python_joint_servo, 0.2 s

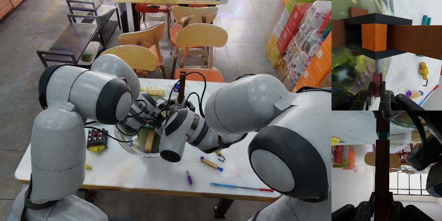R joints 22 4 17 -144 -124 125 -28, 541 -18 229, 96 -8 -26, 8 100 0, 25. L joints -18 28 0 -126 -68 132 47, 460 -10 25, -16 -67 -72, -6 -72 69, 16. Camera -120 -2 952, 63 5 -78, 8 -100 0
right.servo_j([0.384, 0.067, 0.302, -2.515, -2.163, 2.174, -0.489])
right.gripper.move(0.025)
left.servo_j([-0.310, 0.497, -0.002, -2.190, -1.179, 2.303, 0.812])
left.gripper.move(0.016)

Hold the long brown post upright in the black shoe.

right.gripper.move(0.000)
left.servo_j([-0.307, 0.513, 0.001, -2.161, -1.172, 2.294, 0.803])
left.gripper.move(0.000)
